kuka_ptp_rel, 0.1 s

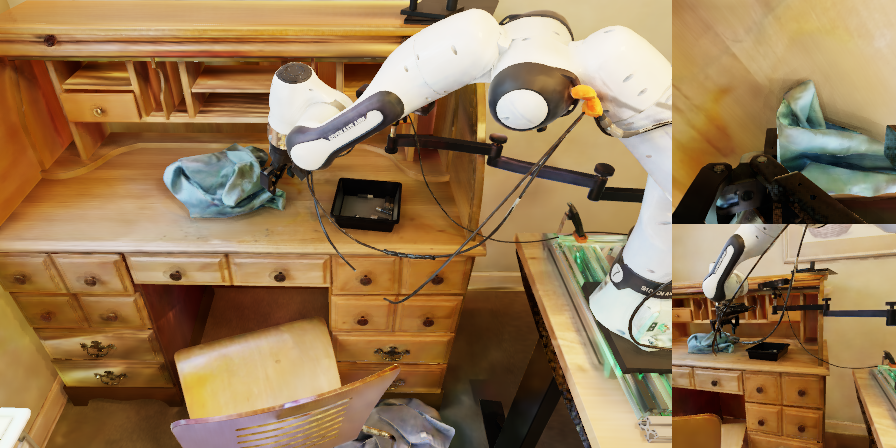R joints -8 50 -18 -79 1 143 15, 737 -324 109, 18 -30 -94, 56 82 -15, 70. Camera 557 660 788, 3 -77 -63, -100 -4 0

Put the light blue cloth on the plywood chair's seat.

PTP_REL {A1 -0.59, A2 0.26, A3 0.13, A4 0.85, A5 0.32, A6 -0.56, A7 -0.41}
GRIP(70.9)
